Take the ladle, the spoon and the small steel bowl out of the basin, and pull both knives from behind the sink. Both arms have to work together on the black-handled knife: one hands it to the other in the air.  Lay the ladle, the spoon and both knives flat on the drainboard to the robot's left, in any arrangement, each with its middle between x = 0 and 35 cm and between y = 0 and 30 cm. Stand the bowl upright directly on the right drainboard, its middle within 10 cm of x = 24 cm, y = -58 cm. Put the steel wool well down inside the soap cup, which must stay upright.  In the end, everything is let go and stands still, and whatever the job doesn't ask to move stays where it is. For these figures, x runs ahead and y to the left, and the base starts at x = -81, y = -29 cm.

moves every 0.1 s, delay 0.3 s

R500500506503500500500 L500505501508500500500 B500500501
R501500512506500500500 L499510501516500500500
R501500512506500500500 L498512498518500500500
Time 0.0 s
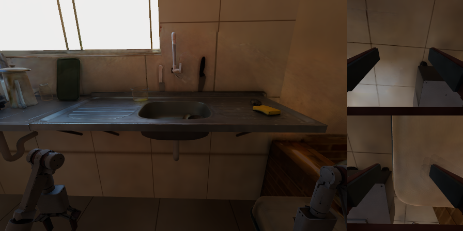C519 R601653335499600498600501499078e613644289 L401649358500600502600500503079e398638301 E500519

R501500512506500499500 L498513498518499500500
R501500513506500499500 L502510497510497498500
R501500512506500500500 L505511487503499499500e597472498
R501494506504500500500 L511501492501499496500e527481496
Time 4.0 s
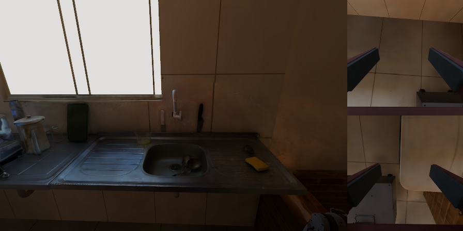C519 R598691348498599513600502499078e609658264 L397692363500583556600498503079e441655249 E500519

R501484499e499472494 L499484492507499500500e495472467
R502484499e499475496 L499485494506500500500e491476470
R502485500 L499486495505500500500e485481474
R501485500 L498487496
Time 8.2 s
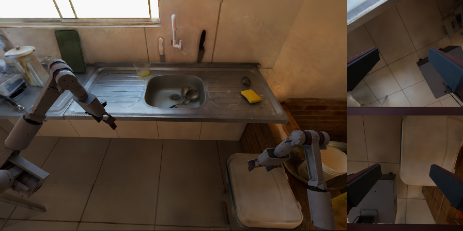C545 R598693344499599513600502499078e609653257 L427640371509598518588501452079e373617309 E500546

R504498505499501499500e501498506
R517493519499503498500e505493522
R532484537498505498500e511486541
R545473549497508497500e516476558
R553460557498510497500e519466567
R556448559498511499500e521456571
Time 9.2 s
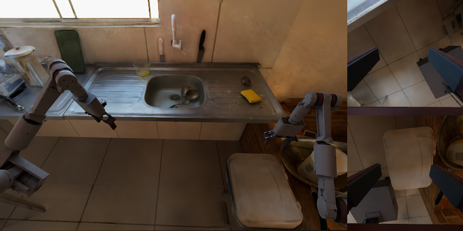C545 R625675372505600505598496482078e618636290 L427640371509598518588501452079e373617309 E500546

R523453518498506504500e513456528
R513471509500504502500e507474515
R505488504e503491505
R501498501
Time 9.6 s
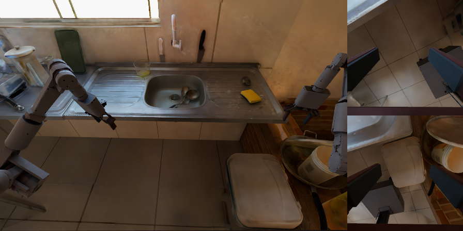C545 R642650385500600500595500469078e626614310 L427640371509598518588501452079e373617309 E500546

hold
hold
hold
B505502500
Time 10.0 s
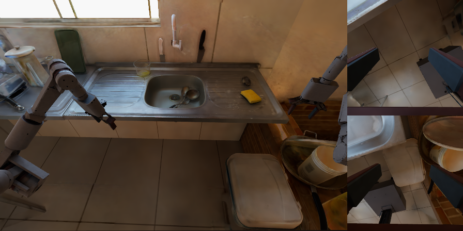C545 R645645387499600500594501466078e627609314 L427640371509598518588501452079e373617309 E500546

B509503500
B514504499
B517506499
B518506499
B518507500
B518507500
B518507499
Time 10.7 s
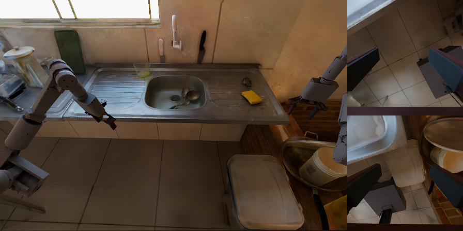C545 R645645392499600500594501466078e628608319 L427640377509598518588501452079e373617315 E500546

B518507499
B518507499
B518507499
B518506499
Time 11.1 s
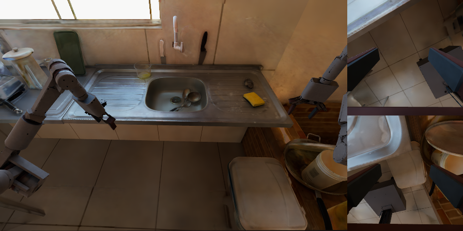C546 R645643389499600500595501468078e629606315 L427638370508598518588501453079e374615307 E500546

B518506499
B518506499
B518507499
B518507499
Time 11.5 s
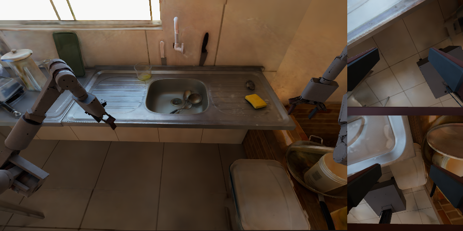C546 R648641384499600500594501465078e630604311 L429636371509598518587501451079e375613309 E500546

B518507499
B518507499
B518507499
B518507499
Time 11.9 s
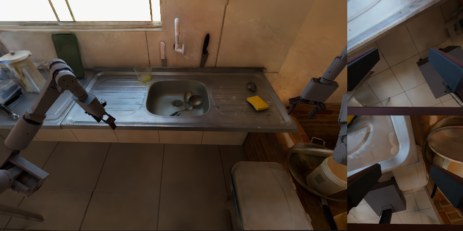C545 R645642387499600500594501465078e628606314 L427637373509598518587501451079e373615311 E500546

B518507499
B518506499
B518506500
B518506499
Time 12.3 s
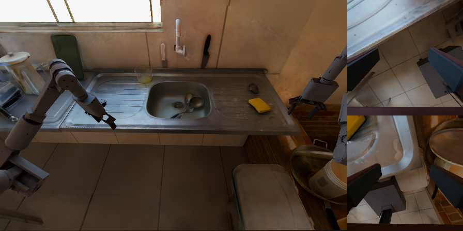C546 R643643389499600500595501468078e627607316 L426638371508598518588501453079e373616307 E500546

B518507499
B518507499
B518507499
B518507499
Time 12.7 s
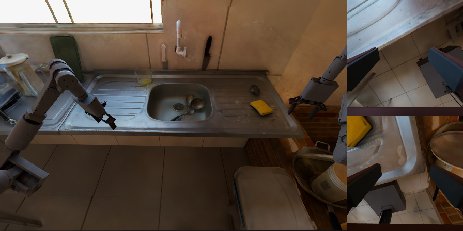C545 R644642388499600500594501466078e627605315 L426637372509598518588501452079e373614309 E500546

B518507499
B518507499
B518507499
B518506499
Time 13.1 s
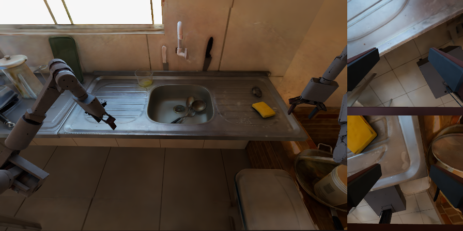C546 R644643387499600500594501465078e626607314 L426639374509598518587501451079e372616312 E500546

B518506499
B518506499
B518507499
B518507499
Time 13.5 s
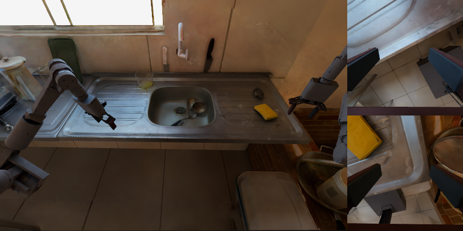C546 R647644384499600500593501464078e629608311 L429639373509598518587501450079e374617311 E500546

B518507499
B518507499
B518507499
B518507499
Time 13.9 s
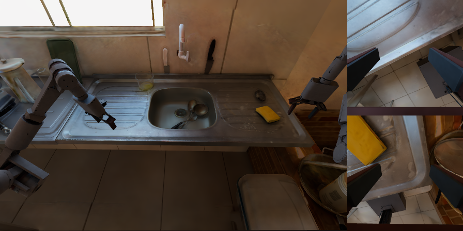C546 R642646388499600500594501466078e625609315 L424641372509598518588501452079e370618309 E500546

B518507500
B518507500
B518506499
B518506499
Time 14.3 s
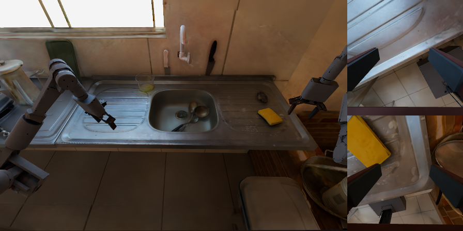C545 R642643388499600500594501466078e625607315 L424638373509598518588501452079e370616310 E500546

B518506499
B518507499
B518507499
B518507499
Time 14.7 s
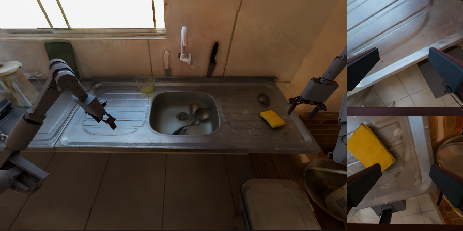C547 R643647383499600500594501466078e626610310 L425642367509598518588501452079e372619305 E500546

B518507499
B518507499
B518507499
B518507499
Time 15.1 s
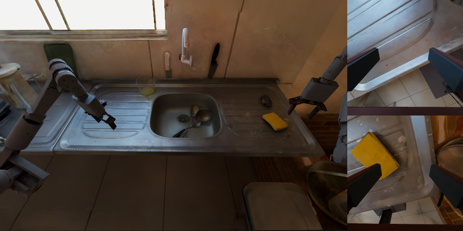C546 R645643388499600500594501466078e628606315 L427638372509598518588501452079e373615310 E500546

B518506499
B518506499
B518506499
B518507499
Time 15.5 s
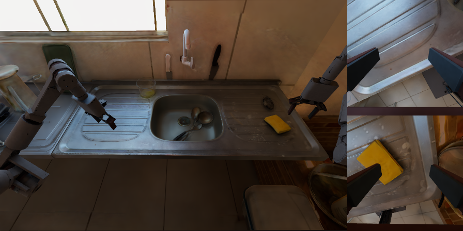C546 R642644386499600500594501466078e625607313 L424639371509598518588501452079e371616308 E500546

B518507499
B518507499
B518507499
B518507499
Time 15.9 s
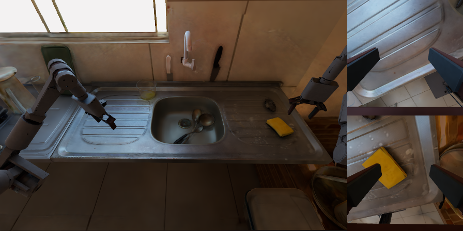C546 R645644384499600500594501466078e628607311 L427639369509598518588501452079e373616306 E500546

B518507499
B518507499
B518506499
B518506499
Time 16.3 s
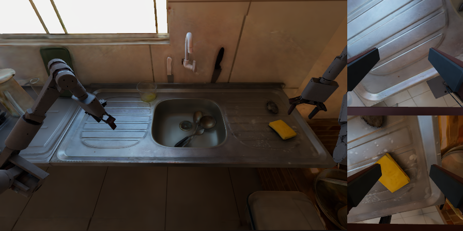C545 R645643387499600500594501466078e628606314 L427638373509598518588501452079e373615310 E500546

B518506499
B518507500
B518507500
B518507499
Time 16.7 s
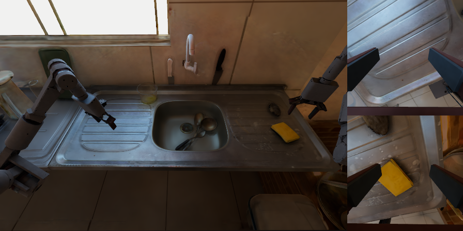C546 R644641388499600500594501467078e628605315 L427636372509598518588501453079e373614309 E500546

B518507499
B518507499
B518507499
B518507499
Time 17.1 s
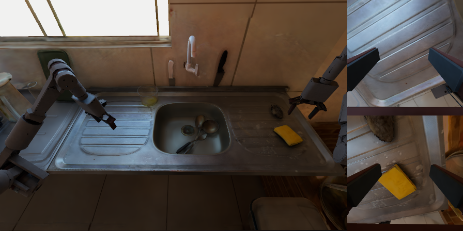C546 R646646387499600500594501466078e628609314 L428641373509598518587501451079e374618311 E500546

B518506499
B518506499
B518506499
B518507499
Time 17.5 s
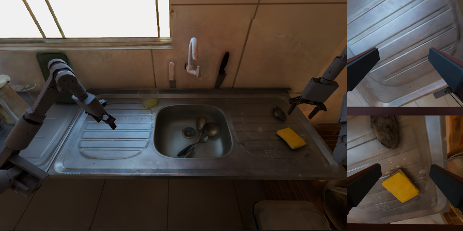C545 R644640385499600500594501467078e627604312 L426635369509598518588501452079e372612306 E500546

B518507499
B518507499
B518507499
B518507499
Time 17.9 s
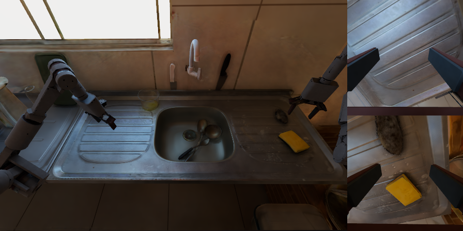C546 R645643387499600500594501466078e628607314 L427638371509598518588501452079e374616308 E500546

B518507499
B518507499
B518507499
B518506499
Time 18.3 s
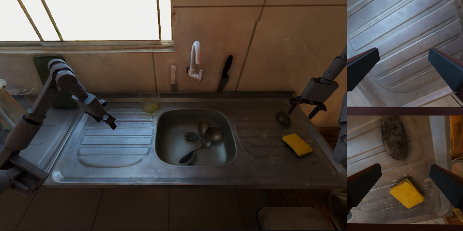C546 R646643386499600500594501466078e629607313 L428638372509598518588501452079e374615309 E500546

B518506499
B518506499
B518507499
B518507499
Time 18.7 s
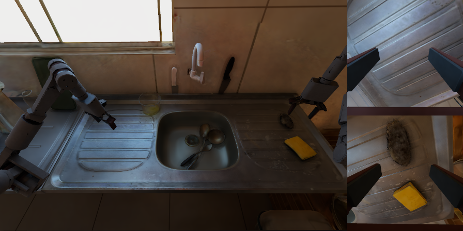C546 R645642391499600500594501467078e628605318 L427637374509598518588501453079e374614312 E500546

B518507499
B513505500
B509504500
B504503500
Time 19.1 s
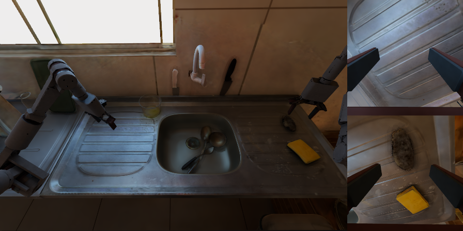C546 R646646387499600500594501467078e629609313 L428641370509598518588501452079e375618307 E500546

hold
hold
hold
hold
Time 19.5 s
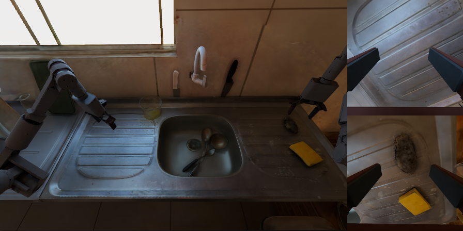C546 R645644386499600500594501466078e628607313 L427639370509598518588501452079e373616308 E500546

R501503503500495500500
R502507507500491500500
R502508508500491500500
R502508508500491500500
R502508508500490500500
R502509508499490500500
R503509508500491500500
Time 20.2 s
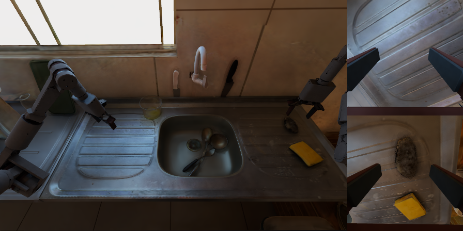C546 R646647389499600500598501480078e629606314 L427639370509598518588501452079e373616308 E500546

R502508508500491500500
R502509505500494500500
R501510503500496500500
R500512501
